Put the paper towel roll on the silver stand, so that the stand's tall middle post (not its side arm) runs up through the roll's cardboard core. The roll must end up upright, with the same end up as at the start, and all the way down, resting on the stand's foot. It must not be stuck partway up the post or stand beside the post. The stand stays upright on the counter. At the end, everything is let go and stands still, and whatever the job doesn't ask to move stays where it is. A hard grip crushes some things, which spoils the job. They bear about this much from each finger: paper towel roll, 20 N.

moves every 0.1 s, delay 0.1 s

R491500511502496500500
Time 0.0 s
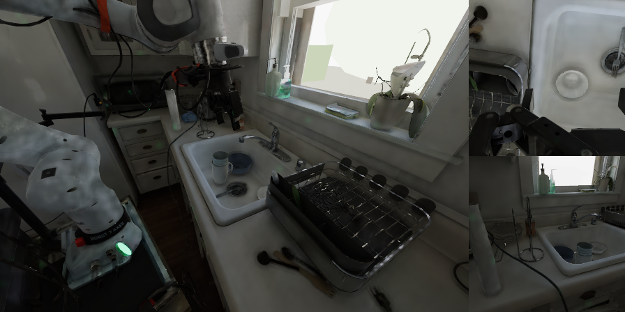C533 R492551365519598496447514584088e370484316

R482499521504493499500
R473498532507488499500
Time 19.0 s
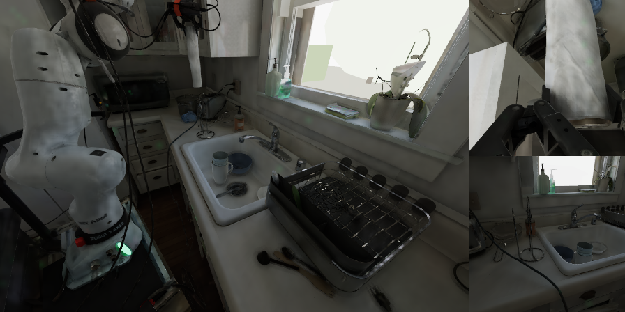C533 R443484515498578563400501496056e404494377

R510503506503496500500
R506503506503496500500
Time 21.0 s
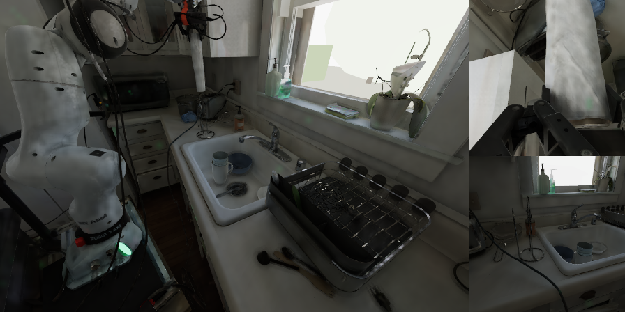C533 R446490516496576565400501492056e404492374

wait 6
R503504501
R504508501
R504513501
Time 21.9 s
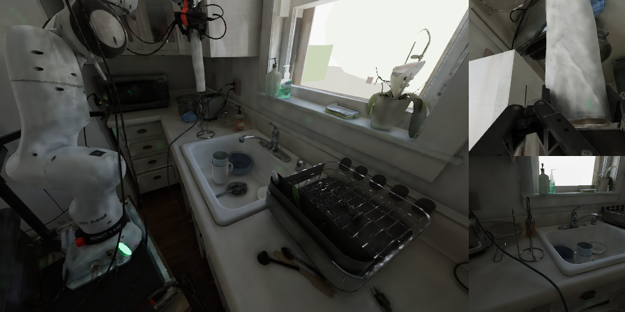C533 R446490516496576565400501492056e404492374

R502516500
R500516499
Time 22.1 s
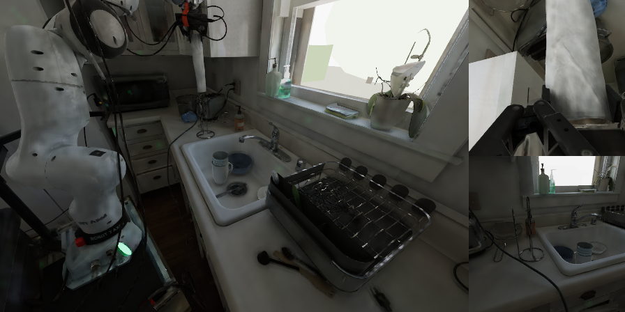C533 R447491517496576565400502492056e404492374

R499515497
R498512496
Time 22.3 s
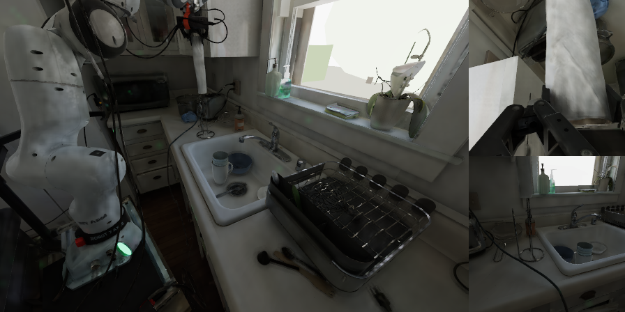C533 R448493517496575566400501492056e404492374

R497513495
R497516496
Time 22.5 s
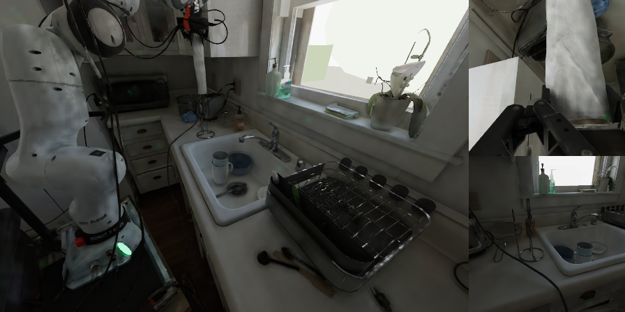C533 R448493517496575566400501493056e404491373

R497519497
R497518498
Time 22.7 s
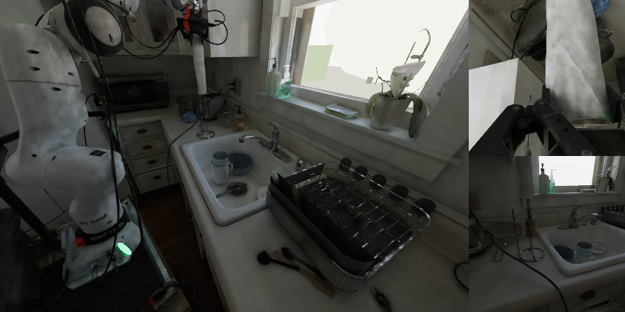C533 R448494517496574567400501492056e404491372

R497518497497500500500
R497518497496500500500
